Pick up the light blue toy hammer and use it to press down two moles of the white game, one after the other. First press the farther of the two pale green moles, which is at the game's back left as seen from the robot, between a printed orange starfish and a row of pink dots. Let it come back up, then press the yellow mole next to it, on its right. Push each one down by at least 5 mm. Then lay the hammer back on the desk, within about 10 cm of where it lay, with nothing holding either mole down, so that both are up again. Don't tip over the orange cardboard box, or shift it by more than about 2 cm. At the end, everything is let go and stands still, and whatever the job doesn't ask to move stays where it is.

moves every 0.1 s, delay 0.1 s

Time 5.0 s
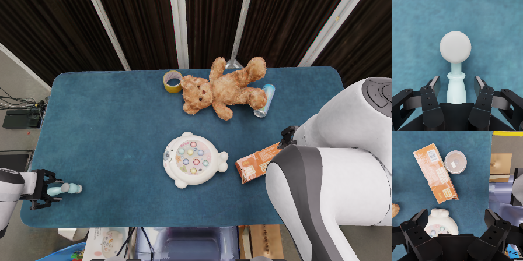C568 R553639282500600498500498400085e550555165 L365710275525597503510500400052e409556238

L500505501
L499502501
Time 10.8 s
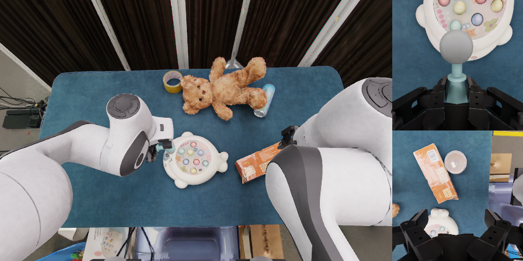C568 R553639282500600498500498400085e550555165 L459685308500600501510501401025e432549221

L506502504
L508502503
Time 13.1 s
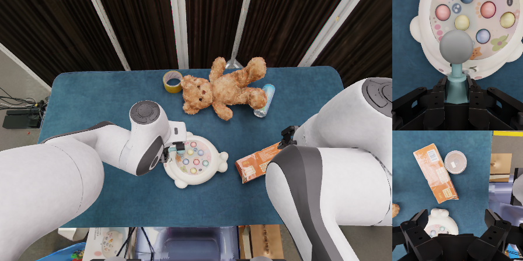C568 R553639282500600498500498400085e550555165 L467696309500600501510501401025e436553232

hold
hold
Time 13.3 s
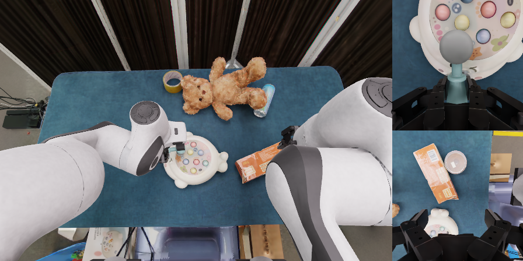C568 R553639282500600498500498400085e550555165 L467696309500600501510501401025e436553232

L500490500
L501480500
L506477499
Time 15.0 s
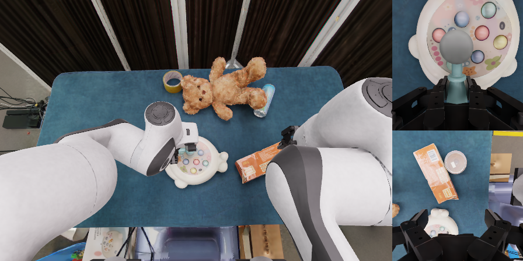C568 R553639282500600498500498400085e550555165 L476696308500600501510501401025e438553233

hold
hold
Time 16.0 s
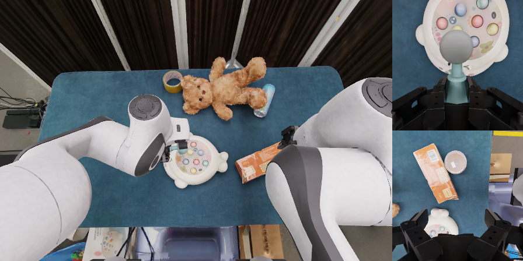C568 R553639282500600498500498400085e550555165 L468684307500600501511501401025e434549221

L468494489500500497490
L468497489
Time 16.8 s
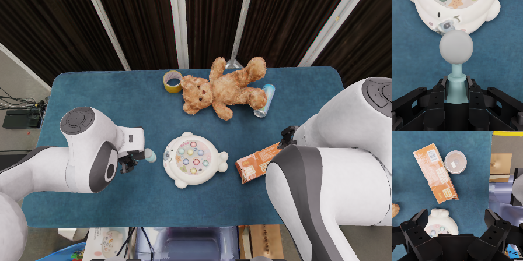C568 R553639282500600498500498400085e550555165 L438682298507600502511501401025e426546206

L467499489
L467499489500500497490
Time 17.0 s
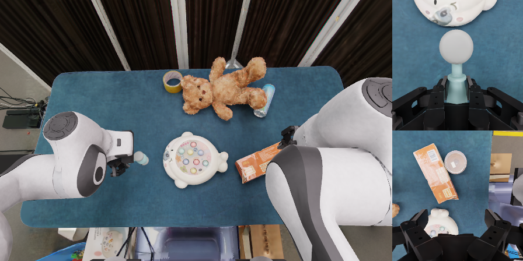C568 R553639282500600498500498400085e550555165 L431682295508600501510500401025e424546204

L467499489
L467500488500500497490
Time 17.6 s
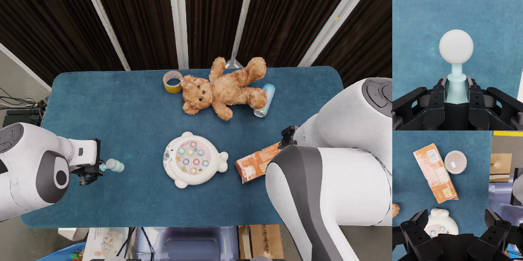C568 R553639282500600498500498400085e550555165 L412682290512599502510500401025e421546199

L467499489
L468499490500501497490
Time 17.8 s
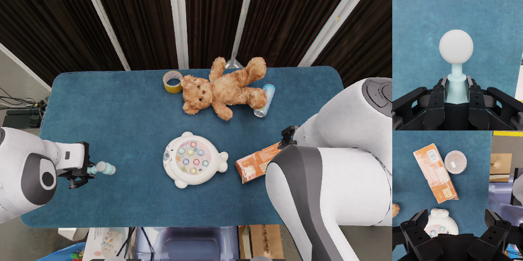C568 R553639282500600498500498400085e550555165 L405683287514599502511500401025e420546198

L467498490
L467499490500500497490
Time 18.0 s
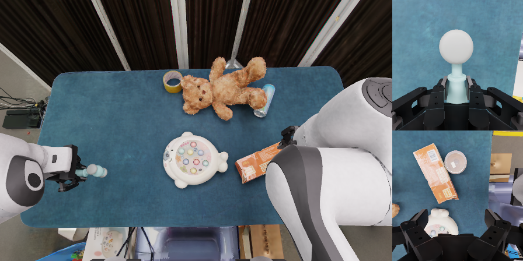C568 R553639282500600498500498400085e550555165 L398682285515599502511500401025e419547198

L467500490
L468501490500501497490
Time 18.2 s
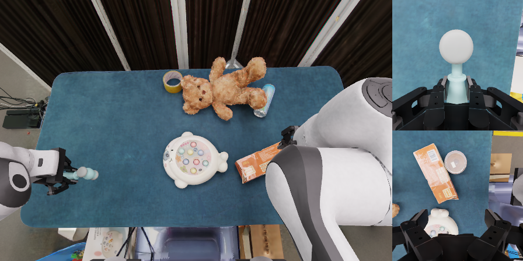C568 R553639282500600498500498400085e550555165 L391682283517599502511500401025e418547198

L468500490
L468504491500500497490
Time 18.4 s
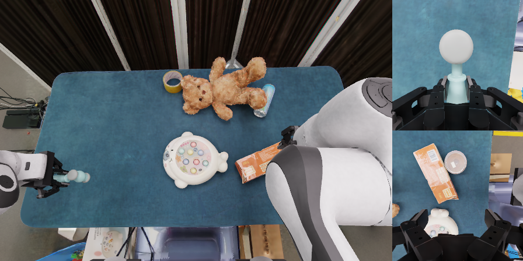C568 R553639282500600498500498400085e550555165 L382683280519598502510500401025e416547199

L469507491
L472516492500501497490
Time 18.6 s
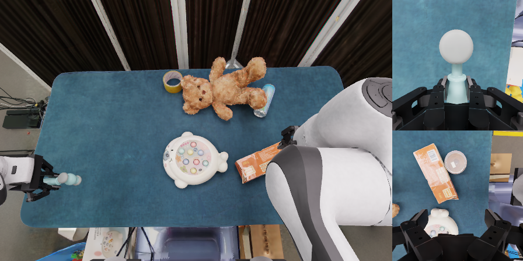C568 R553639282500600498500498400085e550555165 L377683278520598502511500401025e415547201

L475521494501501497490
L482528497501500497490
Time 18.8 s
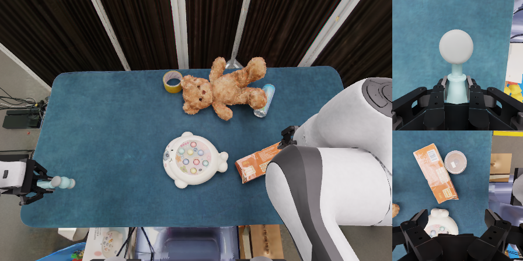C568 R553639282500600498500498400085e550555165 L371687276521598502510500401025e413547207

L487532499
L494532501501501498490
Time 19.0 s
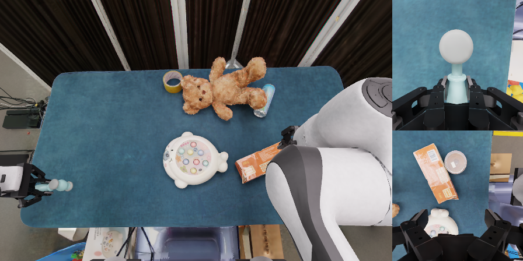C568 R553639282500600498500498400085e550555165 L367693275523597502511500401025e412549215

L496528501
L498520502501500498490
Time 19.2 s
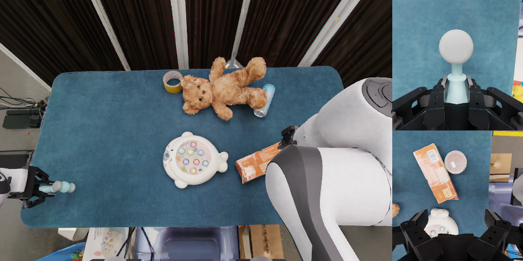C568 R553639282500600498500498400085e550555165 L366700275524597502510499400025e411551224

L499516502
L500514502
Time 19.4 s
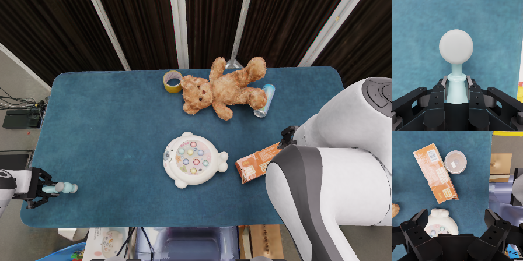C568 R553639282500600498500498400085e550555165 L366704275525597502510499401025e411553230

L500513501
L500510502
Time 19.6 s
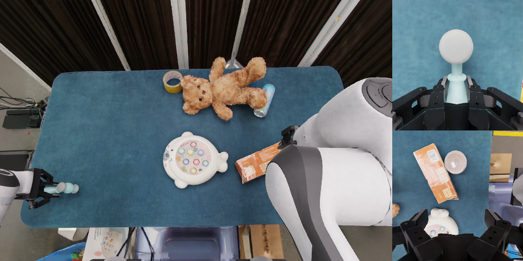C568 R553639282500600498500498400085e550555165 L366707275525597502510499401025e410554233

L500507502
L500507502
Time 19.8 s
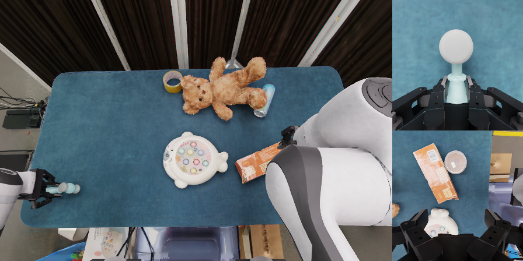C568 R553639282500600498500498400085e550555165 L366708275525597502510499401025e410555236

L501508501
L500508501
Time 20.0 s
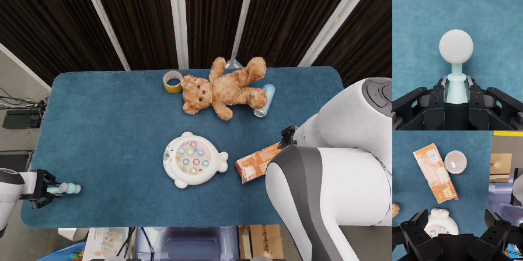C568 R553639282500600498500498400085e550555165 L366710275525597502510500401025e409556237

L500507501
L500504502
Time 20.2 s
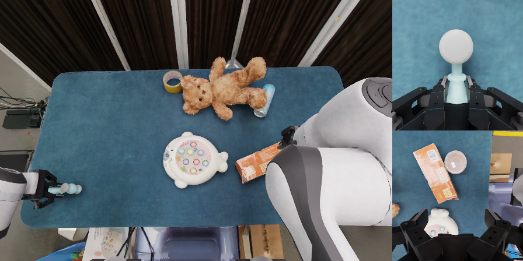C568 R553639282500600498500498400085e550555165 L366712275525597502510500401025e409557239

L501501502
L501500502
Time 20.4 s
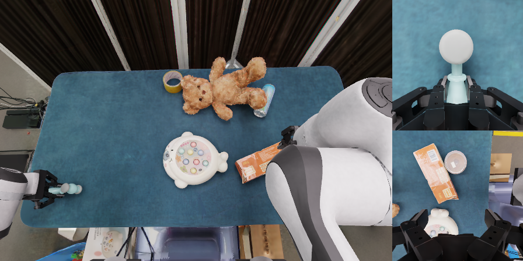C568 R553639282500600498500498400085e550555165 L365712275525597502510500400025e409557239

hold
hold
L501500501500500500527
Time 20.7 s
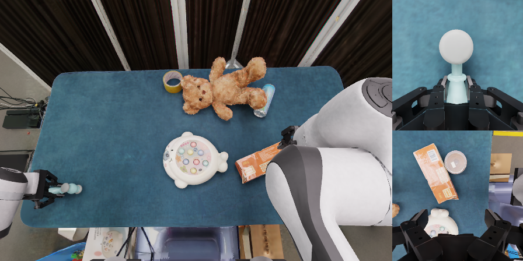C568 R553639282500600498500498400085e550555165 L366712275525597502510500400025e409557239

L500499501500500500527
L500499500500500500526
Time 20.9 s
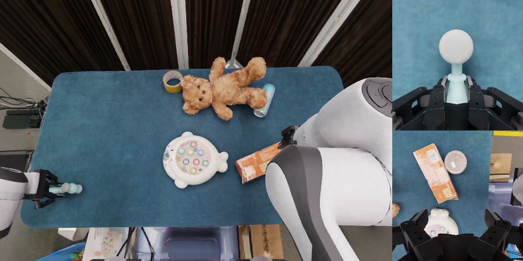C568 R553639282500600498500498400085e550555165 L366712275525597502510500400034e409557239

L500499500500500500518
L498489499500500500508
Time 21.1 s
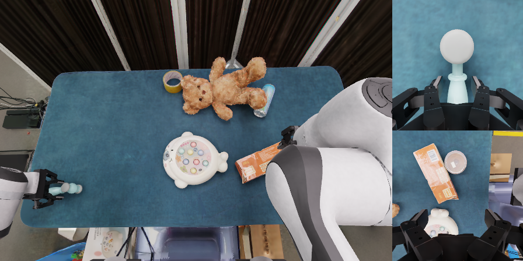C568 R553639282500600498500498400085e550555165 L366712275525597502510500400048e409557239

L495478499
L492463498
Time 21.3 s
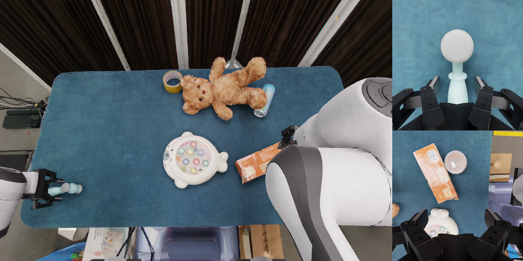C568 R553639282500600498500498400085e550555165 L365710275525597502510500400052e409556237

L490458497
L492465497
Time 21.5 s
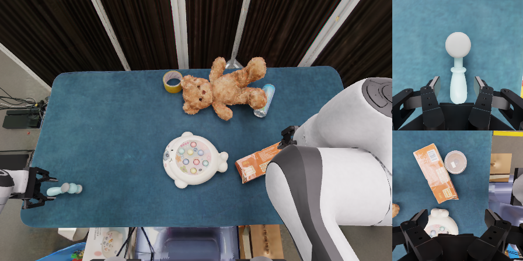C568 R553639282500600498500498400085e550555165 L363702275525597503510501401052e410553229

L494474498
L498489499
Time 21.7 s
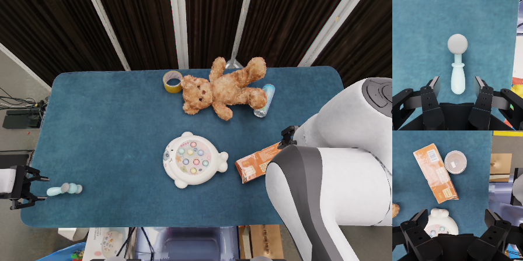C568 R553639282500600498500498400085e550555165 L361694275525597503510501401052e410550221

L500497500
hold
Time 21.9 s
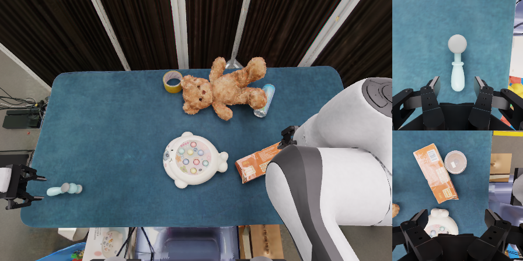C568 R553639282500600498500498400085e550555165 L360692275525597503510500400052e410550219

hold
hold
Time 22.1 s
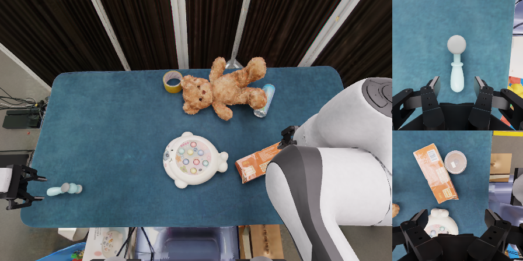C568 R553639282500600498500498400085e550555165 L361693275525597502510500400052e410550219

hold
hold
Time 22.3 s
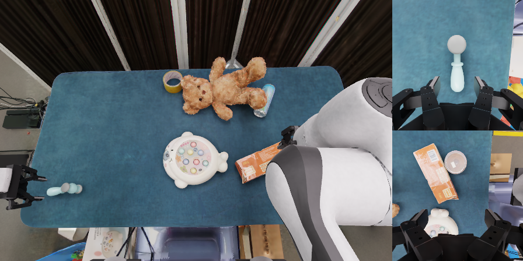C568 R553639282500600498500498400085e550555165 L361693275525597502510500400052e410550219

hold
hold
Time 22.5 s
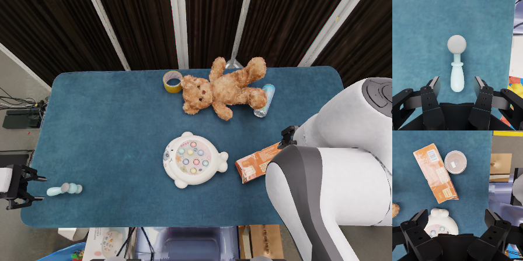C568 R553639282500600498500498400085e550555165 L361693275525597502510500400052e410550219

hold
hold
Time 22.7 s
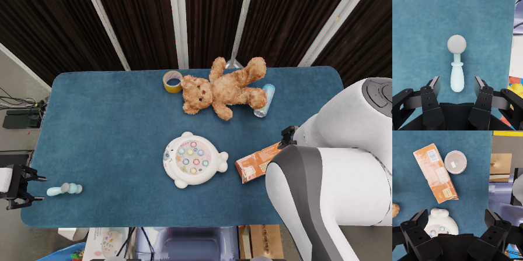C568 R553639282500600498500498400085e550555165 L361693275525597502510500400052e410550219

hold
hold
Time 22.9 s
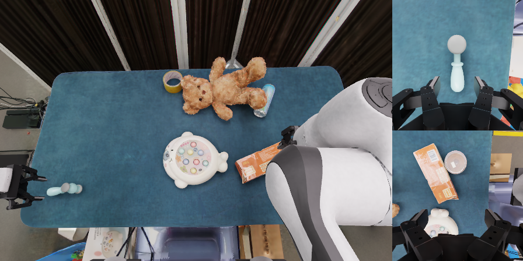C568 R553639282500600498500498400085e550555165 L361693275525597502510500401052e410550220

hold
hold
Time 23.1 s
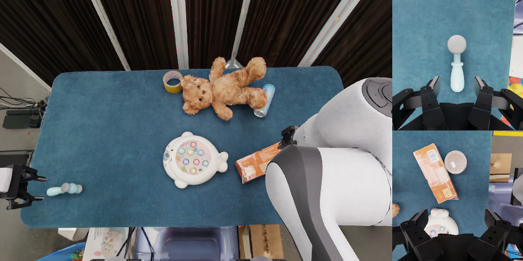C568 R553639282500600498500498400085e550555165 L361693275525597502510500401052e410550220

hold
hold
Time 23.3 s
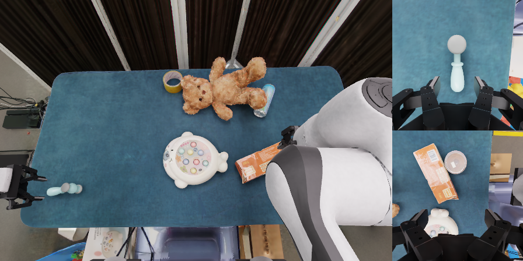C568 R553639282500600498500498400085e550555165 L361693275525597502510500401052e410550220

done
